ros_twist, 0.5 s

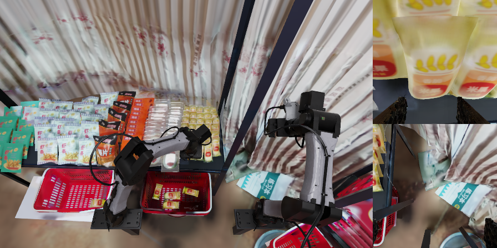R 273 -349 752, 46 1 -89, 1 -100 -1, 94. L 284 -17 489, 17 -9 -98, -4 -100 9, 46. Camera -154 32 1415, 56 -2 -83, 0 -100 2

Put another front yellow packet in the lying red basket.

right_twist: {linear: {x: 0.000, y: 0.000, z: 0.000}, angular: {x: 0.00, y: 0.00, z: 0.00}}
right_gripper: {position: 0.094}
left_twist: {linear: {x: -0.001, y: 0.000, z: -0.001}, angular: {x: 0.00, y: -0.01, z: 0.00}}
left_gripper: {position: 0.046}
